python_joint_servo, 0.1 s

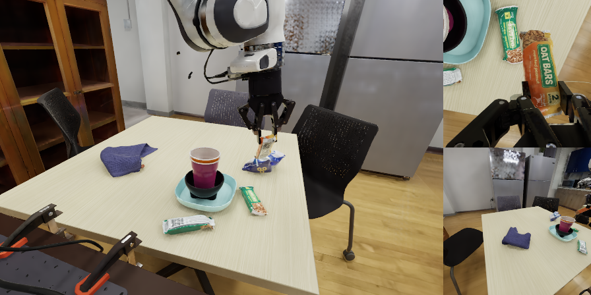R joints 13 26 -41 -123 16 148 116, 519 -296 231, 4 -16 -99, 41 -90 16, 36. Camera 1 -341 440, 86 27 -43, 32 -95 4
arm.servo_j([0.227, 0.447, -0.714, -2.148, 0.287, 2.590, 2.031])
arm.gripper.move(0.036)

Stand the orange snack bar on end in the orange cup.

arm.servo_j([0.429, 0.399, -0.830, -2.117, 0.077, 2.378, 2.214])
arm.gripper.move(0.000)
